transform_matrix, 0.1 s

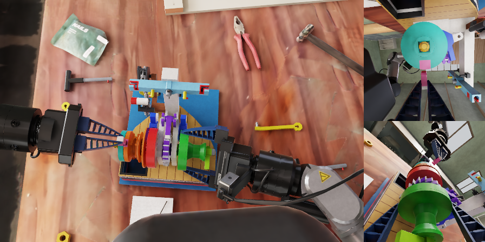R 314 -29 136, 35 92 -16, 64 -11 76, 90. L 330 113 202, -13 -96 -23, 98 -15 8, 10. Camera 134 -7 775, 37 -3 -93, -7 -100 0
right matrix: -0.685 0.639 0.350 0.314 0.368 -0.111 0.923 -0.029 0.628 0.762 -0.159 0.136; gripper: 0.090
left matrix: 0.117 0.984 -0.131 0.330 0.220 -0.154 -0.963 0.113 -0.968 0.083 -0.235 0.202; gripper: 0.010

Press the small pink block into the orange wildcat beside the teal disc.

right gripper: 0.074
left matrix: 0.117 0.985 -0.128 0.332 0.223 -0.152 -0.963 0.114 -0.968 0.084 -0.238 0.202; gripper: 0.000
